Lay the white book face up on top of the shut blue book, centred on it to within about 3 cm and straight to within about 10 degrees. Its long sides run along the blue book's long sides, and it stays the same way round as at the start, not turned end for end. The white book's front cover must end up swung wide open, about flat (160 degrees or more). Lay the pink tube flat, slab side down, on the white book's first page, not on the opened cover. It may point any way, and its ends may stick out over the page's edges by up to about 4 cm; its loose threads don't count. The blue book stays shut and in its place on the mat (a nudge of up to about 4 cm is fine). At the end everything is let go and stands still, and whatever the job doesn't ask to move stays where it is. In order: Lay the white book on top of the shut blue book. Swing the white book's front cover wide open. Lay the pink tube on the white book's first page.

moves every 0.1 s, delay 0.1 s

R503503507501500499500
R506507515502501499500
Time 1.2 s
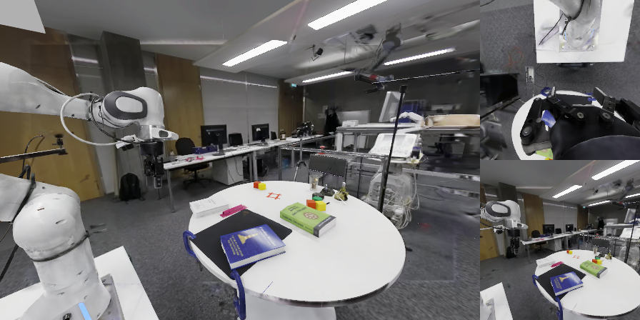C512 R420554393501597478431517571088e335485324

R510512525503502498491
R512516533504502497491
R513520540505503497484
R514521543505503497491
R514522544505503497494
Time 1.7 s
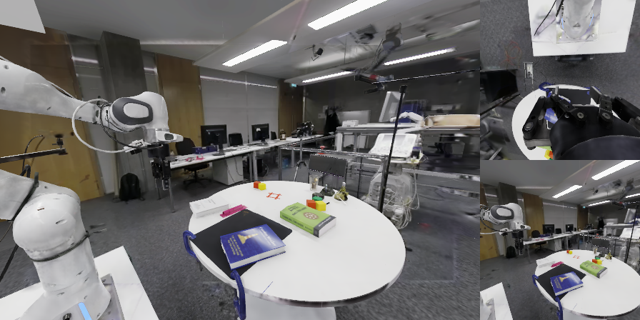C512 R425559402505598482433516572072e338482327

R515522545506503497491
R515521546506503498490
R515521547506504498493
R510514535504503499500
R510513537504503499491
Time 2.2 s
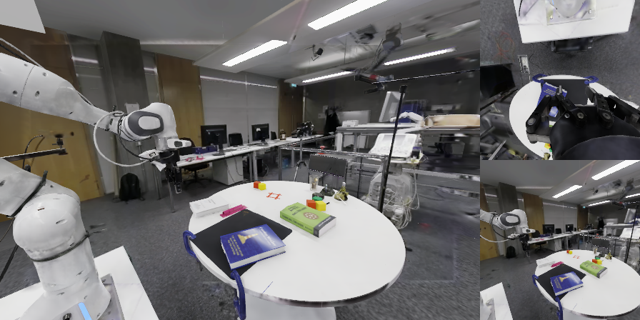C512 R431567417509599489436514575060e346477335

R512513540505503498491
R514515545506503497491
R510511535504503499500
R511513536504503499490
R514514539505503498490
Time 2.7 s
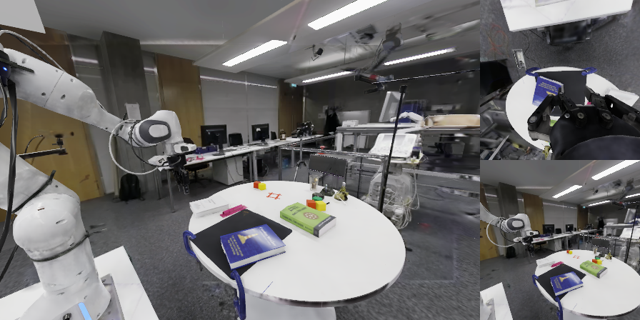C512 R435573429513599495438512577049e353473343

R516516545506503497493
R512512535504503499500
R514514535503503498491
R517514537504503498491
R521516542505503496494
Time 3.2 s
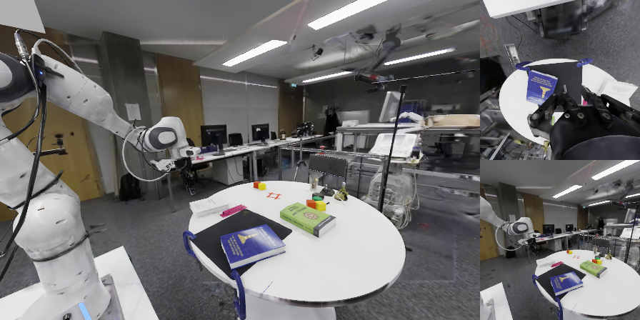C512 R438578441515599501440508580035e361471351

R518513532503502497500
R519515533503502497491
R520515536503503497491
R522516541504503496493
R518513533503503497500
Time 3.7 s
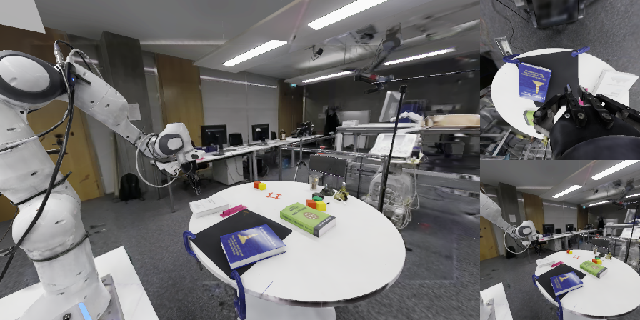C512 R443584454519598507442506582022e370471360

R519515534503503497490
R520516537504503496491
R522517542505503496494
R521518543505503496493
R520518540504502497493
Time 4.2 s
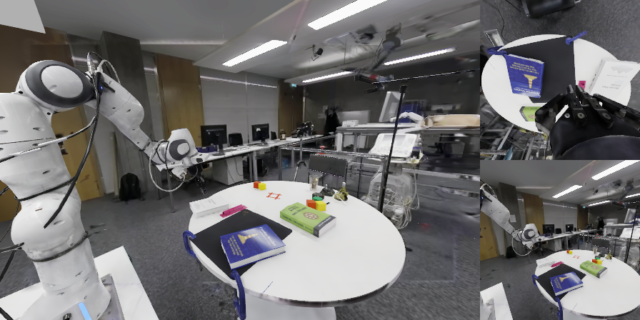C512 R448589466524596512445504584011e379472369

R518516535504502497495
R516512529503502498500
R514509524503502498495
R512506520502502498495
R510504517
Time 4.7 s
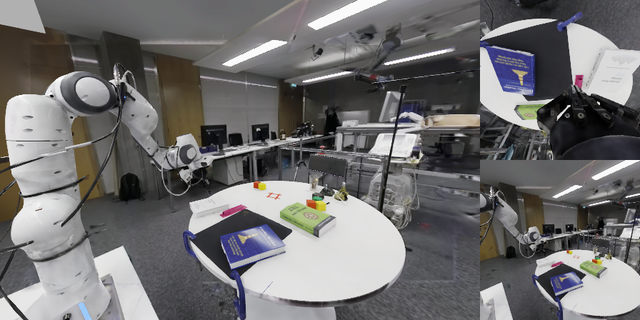C512 R453595477527595515447501585002e388476377

R509504515
R508503514501501498500
R507503514
R506504513502500498500
R505503511
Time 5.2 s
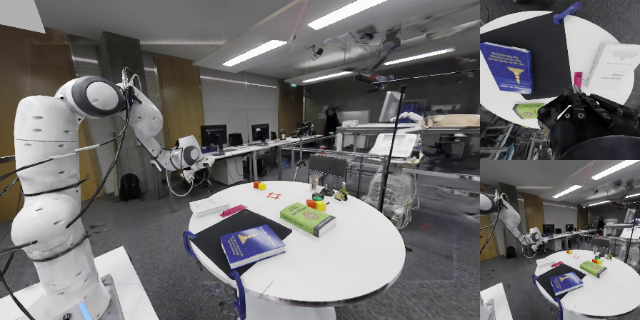C512 R455596481528595516448500585000e391477379

R505502508
R505500505
R504499504
R504499504
R504499503
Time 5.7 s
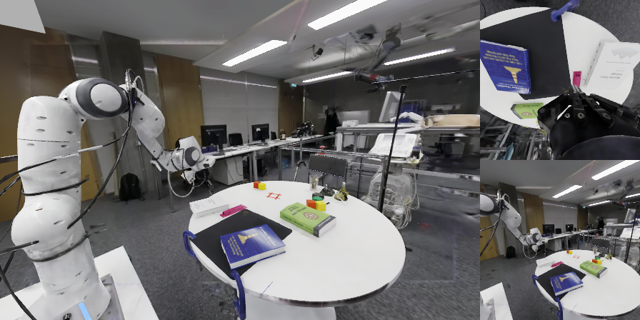C512 R455597482528594518448500585000e392478381

R503499503
R502500502
hold
hold
hold
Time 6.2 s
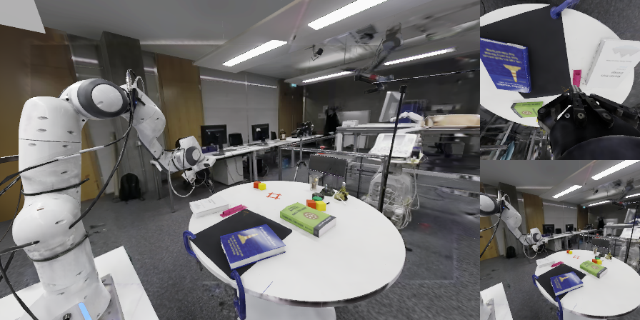C512 R456597483529594518448500585000e393478381

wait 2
R502507508500501499500
R504515516
R506524527501502498500
R508532534502502498500
R510536539503502497500
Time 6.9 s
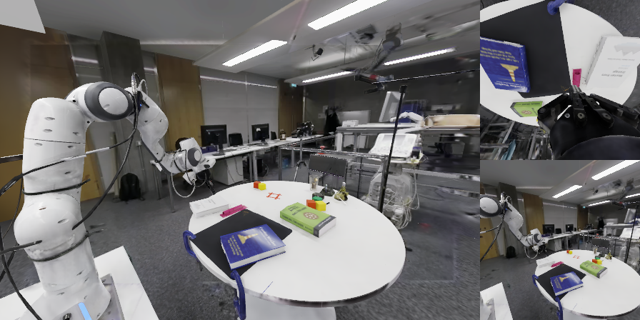C512 R457600487531593517449501586000e395481385

R512537542503502497500
R513537543503502497500
R513535543503502497500
R511526534502502498500
R511525534502502498500
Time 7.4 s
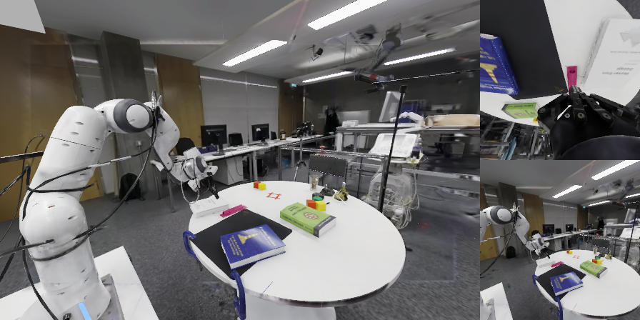C512 R459613499536592519451501587000e401490398

R511525535503502497500
R512525534503502497500
R512530536503502497500
R513534537502502497500
R512527530502501498500
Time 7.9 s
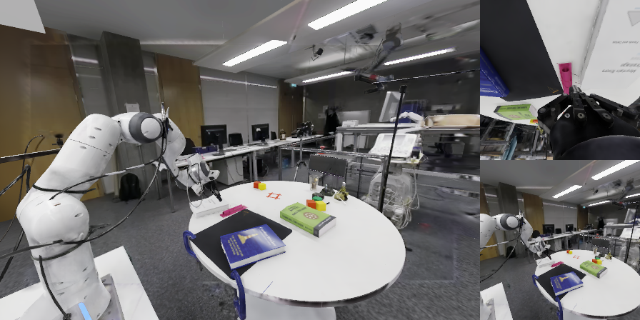C512 R462622510539590520453501588000e404500408

R514527526
R517527523502501498500
R520527519
R521529517
R520530516
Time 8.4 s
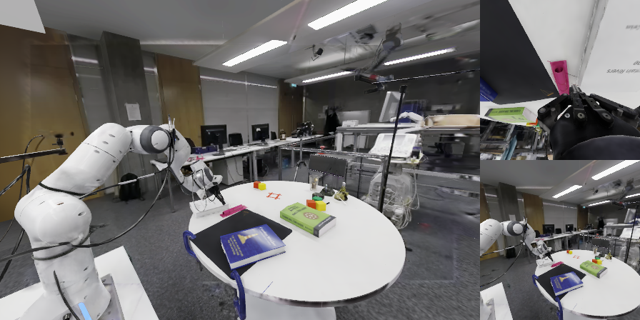C512 R467632518542589520454501589000e406511415

R520529515
R515525518
R511520520501498501500
R506512527501493501500
R501507533501489501500
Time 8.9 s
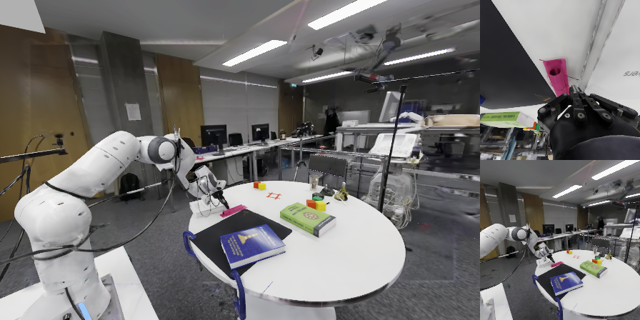C512 R472641522543588520454502589000e409522419

R498503539501485502500
R494502545501482503500
R491502548501481504500
R490502549501481504500
R487503548501481504500
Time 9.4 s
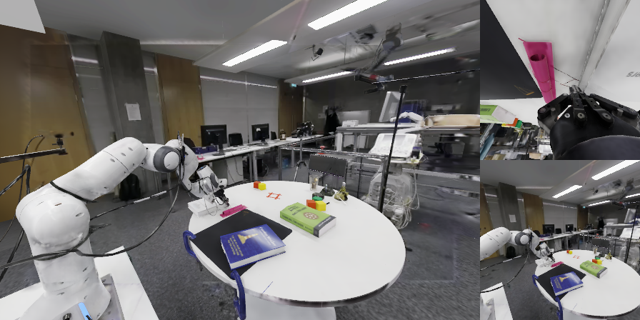C512 R471642534539588527438503579000e412530421

R485503547502480504500
R483504546502480504500
R482504544501480504500
R482503541501482504500
R482503537501484504500
